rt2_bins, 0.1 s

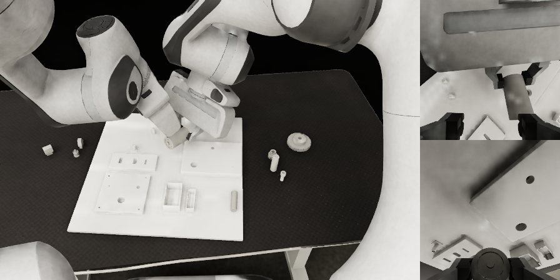R 511 15 90, -38 43 -82, -73 -68 -2, 32. L 508 79 141, 18 -26 -95, -82 -57 0, 49. Camera -122 3 726, 69 -5 -73, -7 -100 0

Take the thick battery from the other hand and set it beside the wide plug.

0 130 129 129 128 129 125 255 128 128 128 128 128 128 89
